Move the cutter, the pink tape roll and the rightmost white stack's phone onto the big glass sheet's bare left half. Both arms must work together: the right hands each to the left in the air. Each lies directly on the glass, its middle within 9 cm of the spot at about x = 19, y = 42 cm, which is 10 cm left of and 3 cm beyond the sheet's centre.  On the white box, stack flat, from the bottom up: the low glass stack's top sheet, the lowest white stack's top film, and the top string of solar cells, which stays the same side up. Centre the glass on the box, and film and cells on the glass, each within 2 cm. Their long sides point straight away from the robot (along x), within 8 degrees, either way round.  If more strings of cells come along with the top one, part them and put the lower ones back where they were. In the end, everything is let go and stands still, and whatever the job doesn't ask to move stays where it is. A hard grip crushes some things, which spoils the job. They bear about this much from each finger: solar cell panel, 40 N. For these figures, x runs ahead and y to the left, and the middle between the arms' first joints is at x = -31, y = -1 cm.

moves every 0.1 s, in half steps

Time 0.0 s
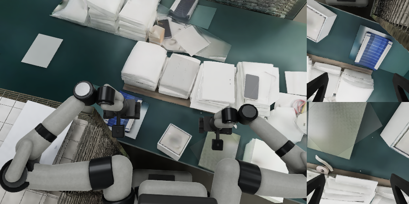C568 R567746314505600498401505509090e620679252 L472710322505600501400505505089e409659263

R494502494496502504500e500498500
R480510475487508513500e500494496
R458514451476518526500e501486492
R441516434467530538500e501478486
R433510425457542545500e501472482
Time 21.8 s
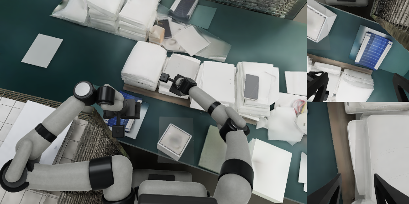C568 R530776384479594526540484590045e573694299 L472710322505600501400505505089e409659263

R500510504500500500491
R498522506500500500491
R496530506500500500494
R484526505
R484514505
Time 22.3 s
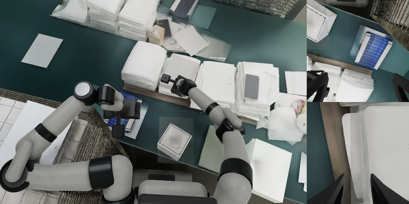C568 R532781385481595526541483590035e570696300 L472710322505600501400505505089e409659263

R486512505
R488514505
R488516503
R486514503
R488512505
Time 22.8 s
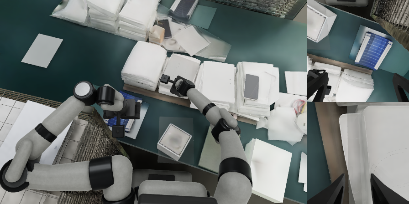C568 R532785387482594527541482589035e567698300 L472710322505600501400505505089e409659263

R488508503
R488506499
R490504497498498502465
R490504497498498502465
R492504497498498502480
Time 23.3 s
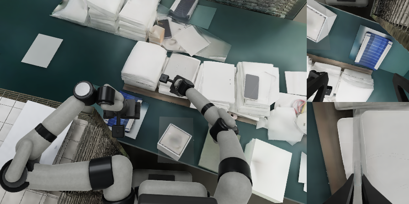C568 R531785388481594528541482589010e565698301 L472710322505600501400505505089e409659263

R496506494498498502491
R496506494498498502491
R496504494498500500491
R496504496
R498502496
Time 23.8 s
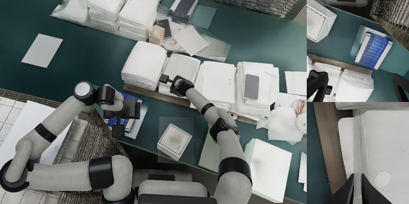C568 R531785388481594528540482590010e566698301 L472710322505600501400505505089e409659263

R498490498
R498478498
R498468498
R500460506
R503464512
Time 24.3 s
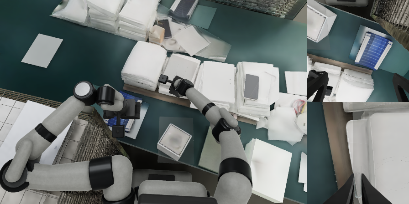C568 R529783385480595525540485590010e567697300 L472710322505600501400505505089e409659263

R507476514
R507484512
R507488510
R507488510
R507488510
